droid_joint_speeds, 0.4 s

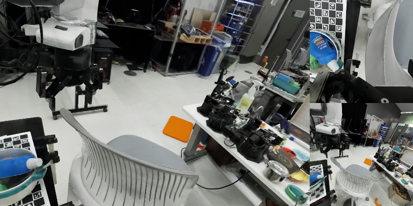R joints -7 -19 12 -153 4 133 79, 389 32 362, -1 0 -100, 98 22 -1, 87. Camera 314 -403 653, 53 69 -49, 84 -49 23

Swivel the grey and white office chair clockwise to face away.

[-0.01, -0.07, 0.00, 0.06, 0.01, -0.13, -0.01, 0.00]
